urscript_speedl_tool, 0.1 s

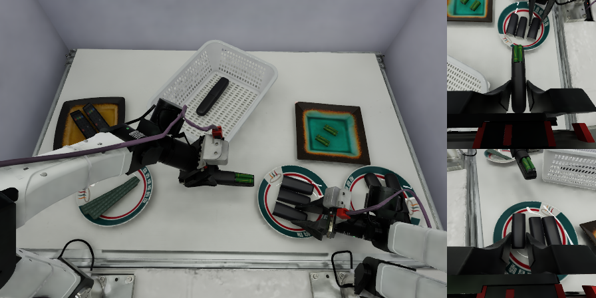R 194 673 171, -91 27 32, 33 -1 94, 33. L -17 600 251, 82 58 -6, -7 0 -100, 35. Camera 707, 1 88 47, 100 -1 0

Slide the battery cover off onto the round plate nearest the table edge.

speedl(in_tool([0.001, 0.001, -0.005, 0.00, 0.00, 0.00]), a=5) # right
rq_move(255) # right
speedl(in_tool([0.000, 0.000, 0.000, 0.00, 0.00, 0.00]), a=5) # left
rq_move(255) # left
